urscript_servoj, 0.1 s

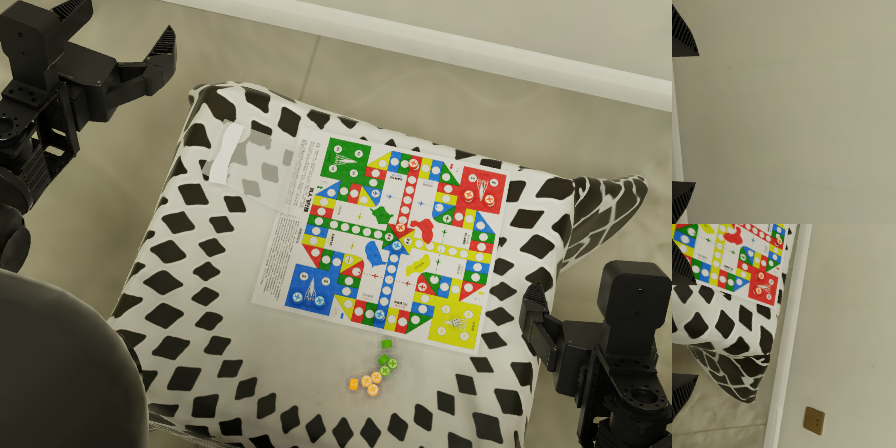R joints -48 -73 105 -109 -76 -13 -29, 398 -309 123, 72 15 -68, 20 -98 0, 70. L joints -1 10 -5 -89 8 10 -3, 578 218 184, 95 -14 -27, -15 -99 0, 94. Camera 95 -131 967, 35 9 -93, 25 -97 0
servoj([-0.8415, -1.2752, 1.8392, -1.8965, -1.3264, -0.2245, -0.5018]) # right
rq_move(67) # right
servoj([-0.0180, 0.1736, -0.0918, -1.5521, 0.1416, 0.1775, -0.0540]) # left
rq_move(0) # left

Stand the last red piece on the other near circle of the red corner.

servoj([-0.8106, -1.2862, 1.8521, -1.8942, -1.2941, -0.2899, -0.5094]) # right
rq_move(65) # right
